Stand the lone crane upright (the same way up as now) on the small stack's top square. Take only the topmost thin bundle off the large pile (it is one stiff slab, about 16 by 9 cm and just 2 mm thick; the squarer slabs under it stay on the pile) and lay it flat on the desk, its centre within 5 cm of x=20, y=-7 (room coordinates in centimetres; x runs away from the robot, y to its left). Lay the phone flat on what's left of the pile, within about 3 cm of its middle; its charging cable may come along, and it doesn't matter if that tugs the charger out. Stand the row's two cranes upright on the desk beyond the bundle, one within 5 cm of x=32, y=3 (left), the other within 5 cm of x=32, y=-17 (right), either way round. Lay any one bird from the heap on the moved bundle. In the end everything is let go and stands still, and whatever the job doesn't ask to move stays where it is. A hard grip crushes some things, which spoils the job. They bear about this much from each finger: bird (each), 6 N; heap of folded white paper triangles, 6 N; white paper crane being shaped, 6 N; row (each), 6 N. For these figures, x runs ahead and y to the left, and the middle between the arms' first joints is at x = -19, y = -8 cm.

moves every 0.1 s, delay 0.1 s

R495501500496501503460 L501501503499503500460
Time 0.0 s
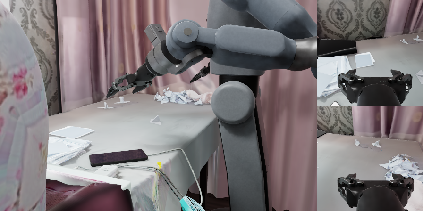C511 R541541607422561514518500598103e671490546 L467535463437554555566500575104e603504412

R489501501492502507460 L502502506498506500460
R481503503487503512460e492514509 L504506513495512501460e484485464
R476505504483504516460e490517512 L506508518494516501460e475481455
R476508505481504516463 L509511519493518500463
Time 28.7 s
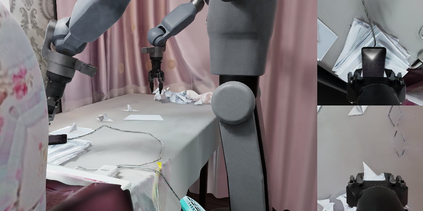C511 R498557627499600503430497571060e569427631 L415562438469595492529501404070e498453386

L499500498
L499500498
hold
hold
hold
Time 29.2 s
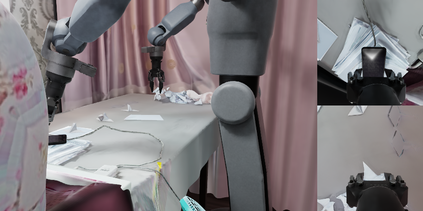C511 R499557627499600503430497571060e569426631 L414562437469595492529501404070e498453386

hold
hold
hold
R499499494500498500500 L500499500500500500519
R498499489500496500500 L500499500500500500519
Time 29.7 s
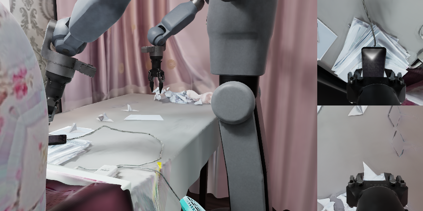C511 R499557627499600502429497570060e568425630 L414562437468595492529501404072e498453385

R496497475500491500500 L500498501500500500515
R494495464500487500500e481483487 L500498501500500500505
R492493448500482500500e474479482 L500492501
R493492442500479500500 L500487501
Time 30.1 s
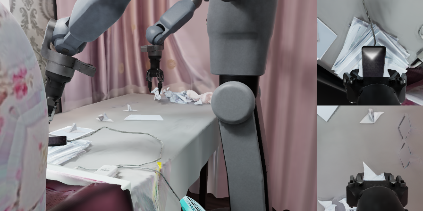C511 R496555613498600503418497557060e562421626 L414560437468594491530501404088e499453385

R493494435499477500500 L500473502
R492494434500477500500 L502462502
R491496433500477500500 L503455505
R491499433500477500500e462491469 L507456506
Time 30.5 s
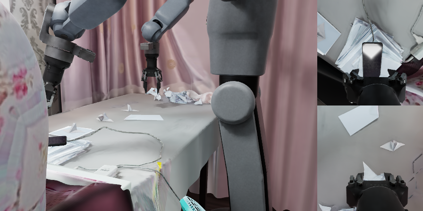C511 R492553587497600502404497527060e549417617 L415547437469595491530501405088e502451383

R492503433500477500500e460495465 L507468506
R493505433500477499500 L505480505
R492508435500477500500 L504492503
R491509434500477500500 L501497502
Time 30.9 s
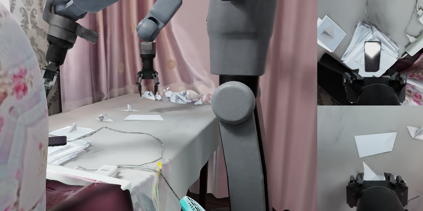C511 R488554560497600501400497494060e534416604 L417538438468594492530502405088e505450381

R492517446499482500500
R493526456499487500500e475534482
R496529478500494500500e484538497
R499527489
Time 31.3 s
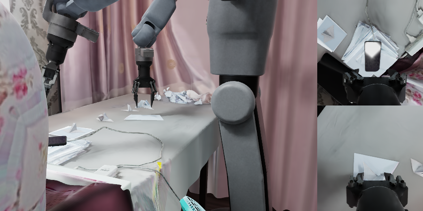C511 R485563542497600500404497474060e524424594 L417538438468594492530501405088e505450381

R498520499
R499515500
R499508502e500513505
R499503502e501510506
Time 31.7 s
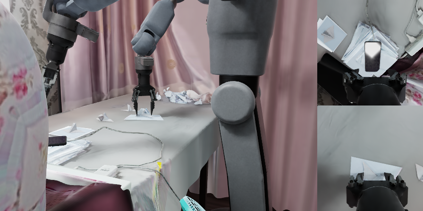C511 R485569542497600500404497474060e522431594 L417538438468594492530501404088e505450381

hold
hold
hold
hold
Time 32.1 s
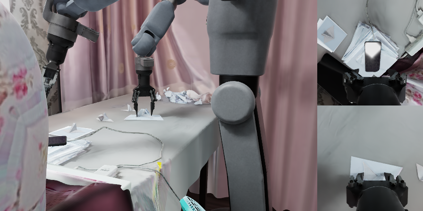C511 R485569542497600500403497474060e522432595 L417538438468594492529501404088e505450381

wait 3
R500500500500500500513
R500499500500500500513
R500499500500500500510
R500498500
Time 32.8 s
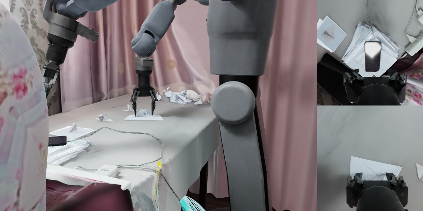C511 R485569542497600500403497474072e522432596 L417538438468594492529501404088e505450381

R500492500e504501506
R500487500e505499508
R500473498
R501461498
